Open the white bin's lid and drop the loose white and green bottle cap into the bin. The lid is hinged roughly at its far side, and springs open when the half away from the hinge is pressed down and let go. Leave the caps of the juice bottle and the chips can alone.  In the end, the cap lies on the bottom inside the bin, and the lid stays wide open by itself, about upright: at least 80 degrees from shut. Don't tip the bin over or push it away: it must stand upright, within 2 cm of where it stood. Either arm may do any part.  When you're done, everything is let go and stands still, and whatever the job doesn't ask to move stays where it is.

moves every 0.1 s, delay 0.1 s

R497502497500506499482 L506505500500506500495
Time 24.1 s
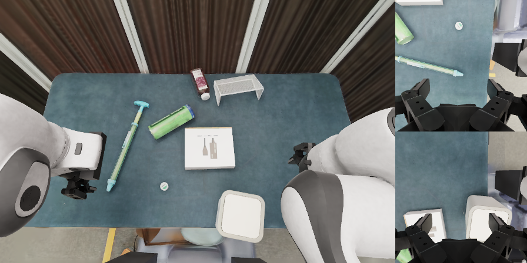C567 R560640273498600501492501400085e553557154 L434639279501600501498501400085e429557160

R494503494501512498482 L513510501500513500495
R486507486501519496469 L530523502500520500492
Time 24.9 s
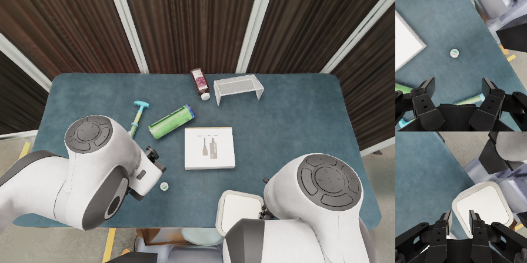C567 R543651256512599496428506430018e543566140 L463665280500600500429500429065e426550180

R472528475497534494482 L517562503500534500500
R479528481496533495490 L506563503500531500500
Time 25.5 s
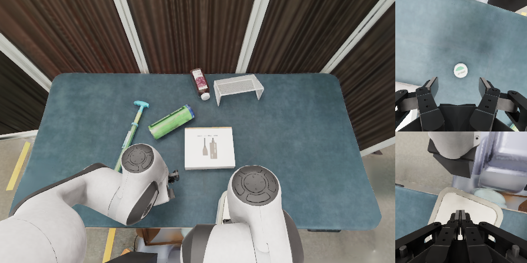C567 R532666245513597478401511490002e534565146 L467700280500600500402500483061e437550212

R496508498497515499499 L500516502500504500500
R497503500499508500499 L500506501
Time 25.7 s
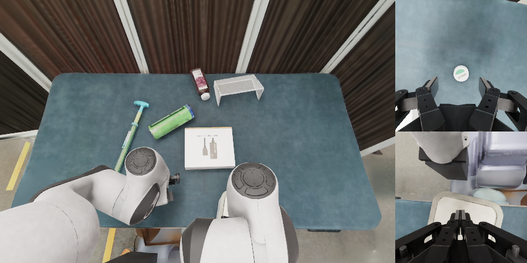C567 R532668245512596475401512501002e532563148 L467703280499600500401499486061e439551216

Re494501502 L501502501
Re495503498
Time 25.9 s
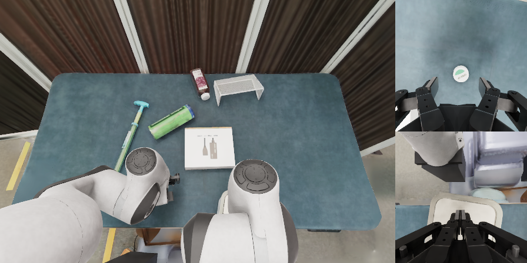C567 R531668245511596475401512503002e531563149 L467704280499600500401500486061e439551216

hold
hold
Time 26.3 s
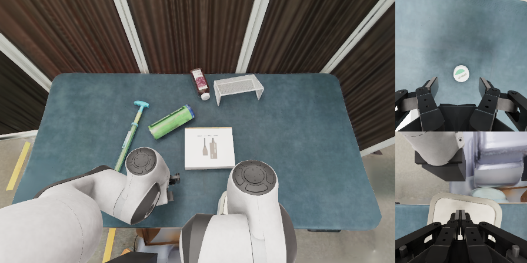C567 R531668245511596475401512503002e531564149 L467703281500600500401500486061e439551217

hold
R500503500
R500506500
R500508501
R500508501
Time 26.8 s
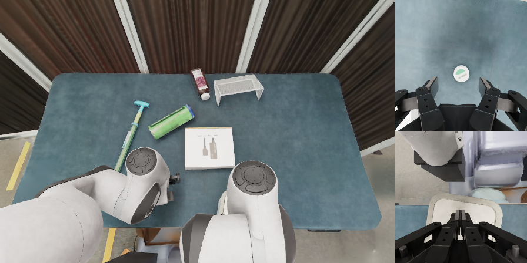C567 R531670245511596475401512502002e531563149 L467703281500600500401500486061e439551217

R500508501
R500508501
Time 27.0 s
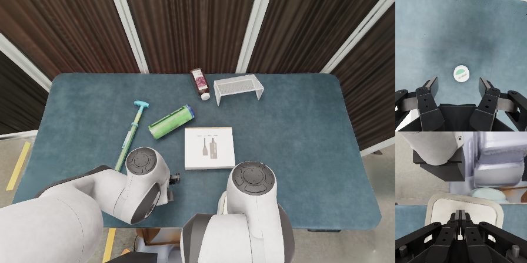C567 R531671245511596475401512503002e531563150 L467703281500600500401500486061e439551217

R500507501
R500505501
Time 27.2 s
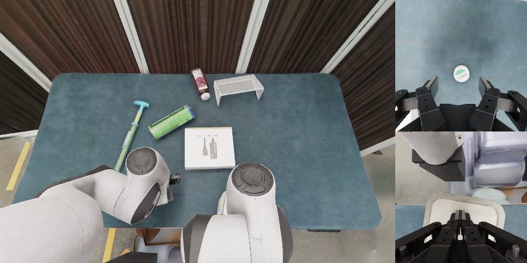C567 R531673245511596475401512502002e531562151 L467703281500600500401500486061e439551217

R500504501
R500505500
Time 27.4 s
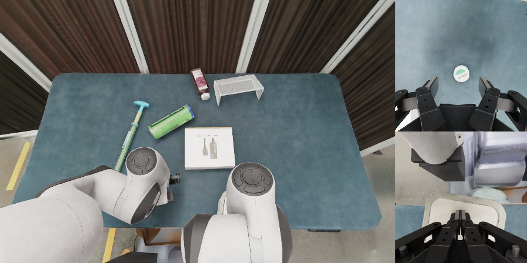C567 R531673245511596475401512502002e531562152 L467704281500600500401500486061e439551217

R500506500e494500503
R500507500e493501504
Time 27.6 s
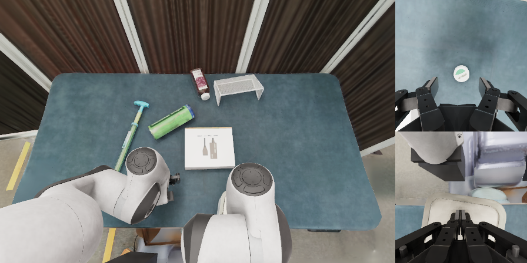C567 R531674245511596475401512503002e530562152 L467704281500600500401500486061e439551217

R500500500
hold
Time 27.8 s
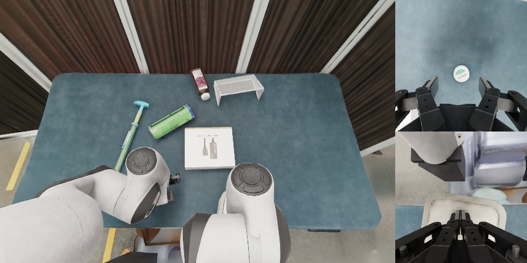C567 R531674245511596475401512503002e529563152 L467704281500600500401500486061e439551217

hold
hold
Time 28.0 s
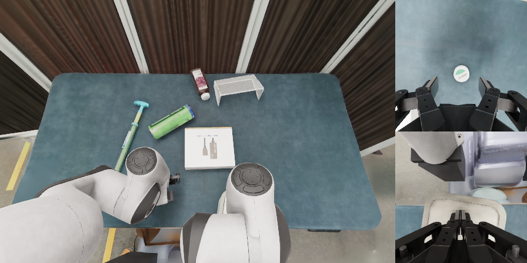C567 R531673245511596475401512503002e529563151 L467704281500600500401500486061e439551217

hold
R500493500 L499502499
R500486500 L499505499
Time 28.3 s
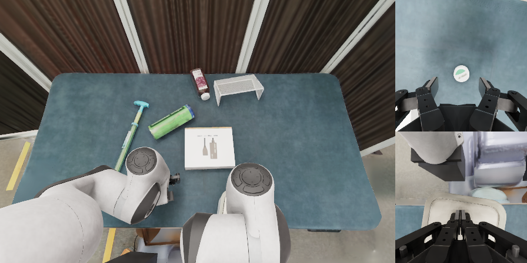C567 R531673245511596475401512503002e529563150 L467704280500600500401500486061e439551217

R500466500 L498510499500500500492
R501452499 L497514499500500499492
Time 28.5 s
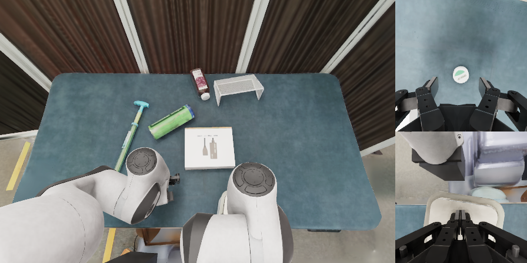C567 R531668245511596475401512503002e529565147 L467705280499600500401499486059e440552219

R511441502501500500499 L497515499500500499490
R522441503502500501499 L498513499
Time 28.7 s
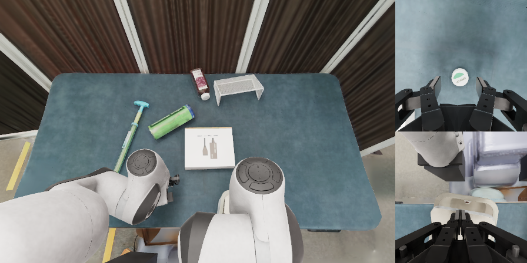C567 R532656245511597476401512503002e529568143 L466709280500600499401500486053e441553221

R542456507504501502514 L500510499
R555469509505501502507 L500509500
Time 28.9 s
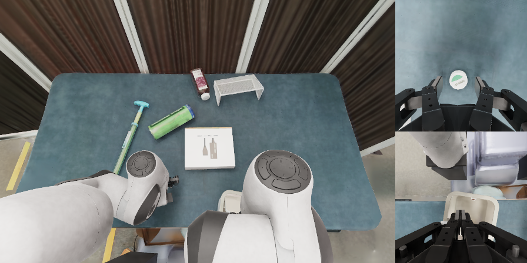C567 R539646247509597480401510504004e528570141 L466711280500600499401500486049e443554224

R565487511506501502525 L500507501
R566495512507500503517 L500506501
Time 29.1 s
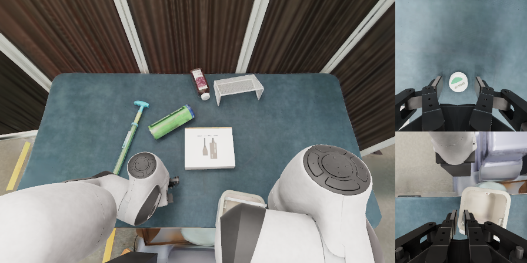C567 R552642249507598484400508505013e527570142 L466713280500600500401500486049e443555226

R567498512507500503538 L501504500
R567498512507500503529 L500502500
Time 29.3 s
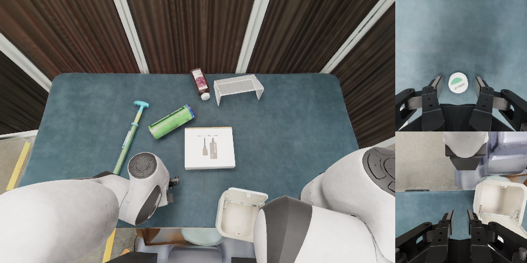C567 R566642251504599490400505505030e526569144 L466713280500600500401500486049e444555227

R566497512506500502540 L500501500501500500460
R565497512505500502532 L500500501501500500460
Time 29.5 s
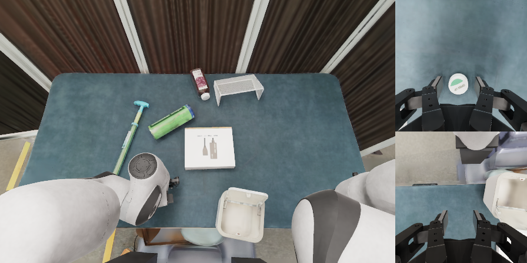C567 R579642254502600495400502505048e527565149 L466714280500600500401500486046e444555227

R555497511504500501537 L500500500500500500460
R547496509504500501528 L500501500500500500464
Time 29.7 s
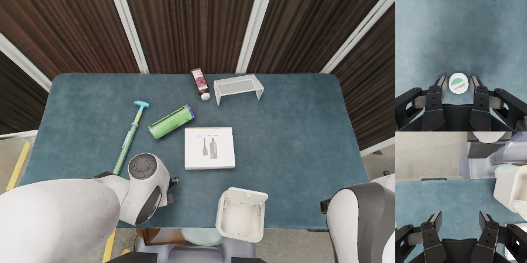C567 R591642256501600498400501506066e529561155 L466714280500600500401500486028e444555227

R529497505502500500519 L500501500500500500472
R519498502500500500510 L500501500500500500472
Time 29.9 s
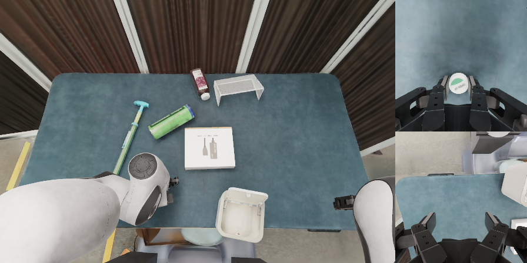C567 R598641257500600501400500506084e531559158 L466714280500600500401500486028e444555227

R508499502 L500501500500500500472
R505499501
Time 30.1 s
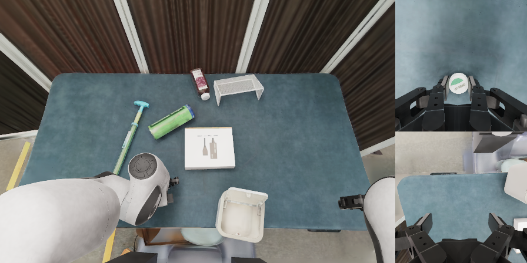C567 R599641258500600500400500505085e532558160 L466714280500600500401500486028e444555227

R503499499
R502499499
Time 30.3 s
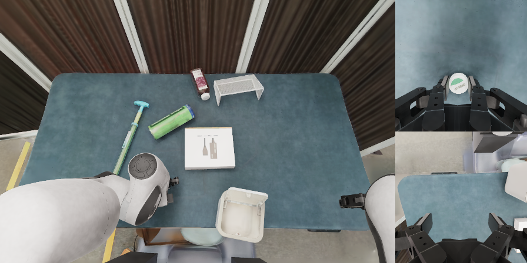C567 R600641258500600500400500505085e532557160 L466714280500600500401500486028e444555227

R502499499
hold
hold
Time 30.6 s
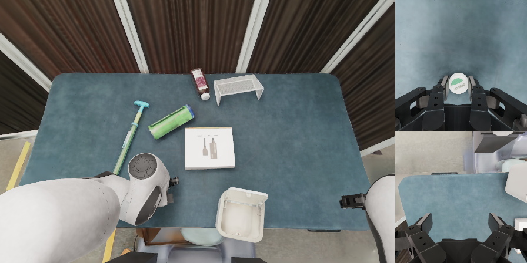C567 R600641258500600500400500505085e532557160 L466714280500600500401500486028e444555227

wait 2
L504494498
L507487496
L516467492
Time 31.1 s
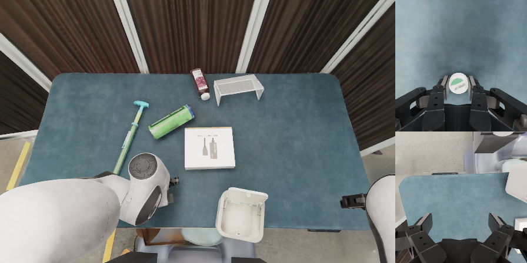C567 R600641257500600500400500505085e532557160 L467712279500600500401500486028e443554224

L522453488
L527442485500501500490
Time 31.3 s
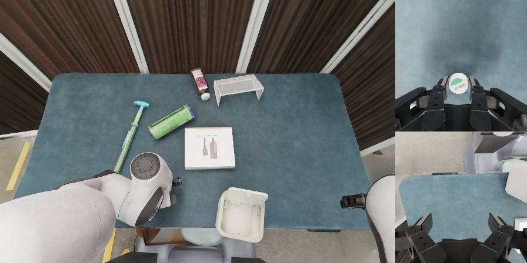C567 R600641257500600500400501505085e532557160 L472703278500600500401500486028e440551215

L527442483500502500490
L527443484500504501490
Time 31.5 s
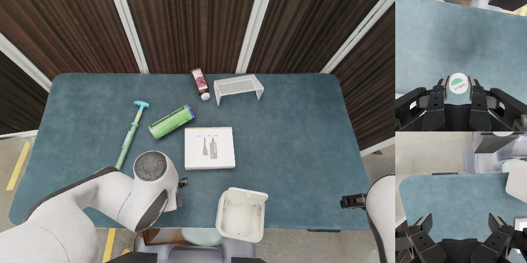C567 R600641257500600500400501505085e532557160 L477691275500600501401500488028e435549202

L529443484499506501490
L534446483499507500490
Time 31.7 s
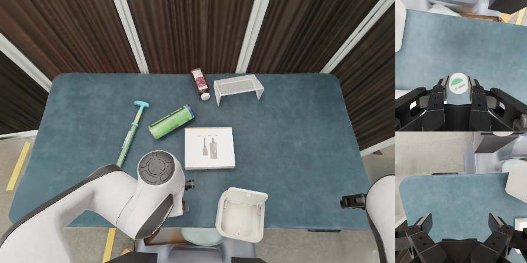C567 R600641257500600500400501505085e532557160 L483679272499600501400500493028e430548193

L538450480499508500490
L543459476499509500490
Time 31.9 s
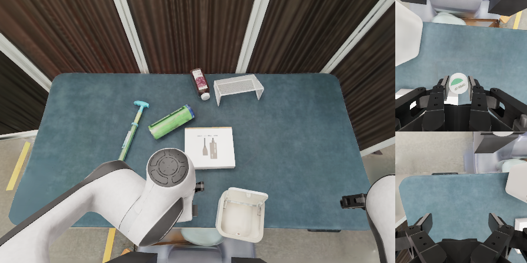C567 R600641257500600500400501505085e532557160 L491669268500600501400500499028e427549187

L548464475499509500490
L553475474499508500490
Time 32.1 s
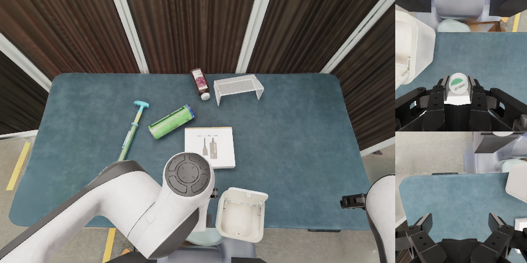C567 R600641257500600500400501505085e532557160 L501661263500600501400500506028e426549185

L555482472499508500490
L557499472499507500490
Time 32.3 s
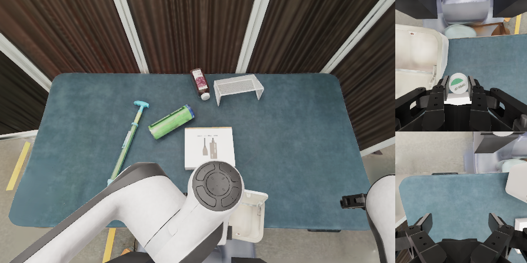C567 R600641257500600500400501505085e532557160 L512658257500600500401500512028e428549186

L555509474500506500490
L541530481500505500490
